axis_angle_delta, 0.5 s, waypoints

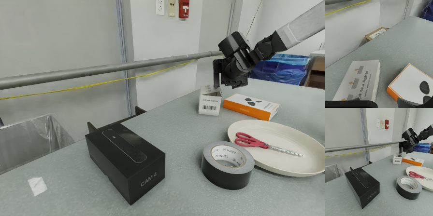R 499 -82 121, 55 -72 -44, -78 -62 5, 69. Camera 280 565 317, 59 -69 -42, -76 -65 0

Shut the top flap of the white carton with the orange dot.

position: 0.1 -0.3 -2.3; rotation: 0.05 -0.95 0.30 2.4; gripper: 7.1
